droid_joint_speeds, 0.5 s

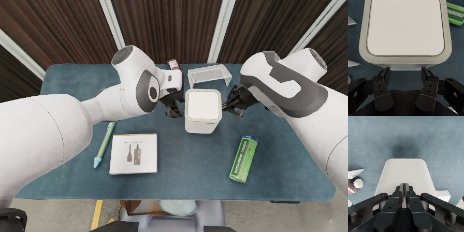R joints -6 7 2 -125 35 125 18, 539 -202 205, 0 48 -88, -100 1 0, 2. L joints 14 15 -36 -122 -29 141 47, 538 -31 199, -1 -47 -88, -100 1 1, 54. Camera 219 -26 864, 39 3 -92, 4 -100 -1

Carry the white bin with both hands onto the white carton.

[0.14, -0.18, 0.13, -0.26, 0.11, 0.18, 0.14, 1.00, 0.21, -0.32, 0.02, -0.32, -0.28, -0.12, 0.38, 0.37]
